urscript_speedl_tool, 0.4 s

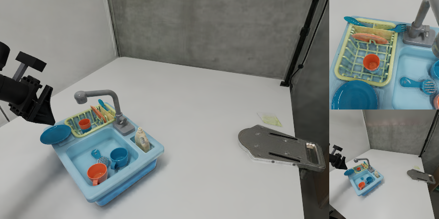R -358 343 454, 38 75 53, 80 1 -60, 56. Camera 565, -2 58 82, 100 4 0

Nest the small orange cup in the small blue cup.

speedl(in_tool([-0.001, 0.000, -0.001, 0.00, 0.00, 0.00]), a=5)
rq_move(64)
